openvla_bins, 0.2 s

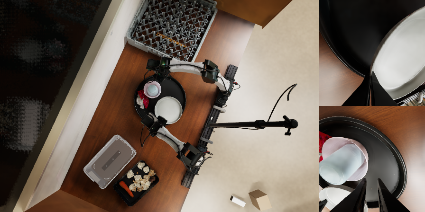R 6 -177 1428, -11 26 96, 65 -71 27, 18. L 13 104 1437, 17 -15 97, 51 -83 -22, 2. Camera 1511, 0 -9 -100

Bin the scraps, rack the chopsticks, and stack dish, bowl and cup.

128 128 128 128 128 128 51 128 128 128 128 127 129 0
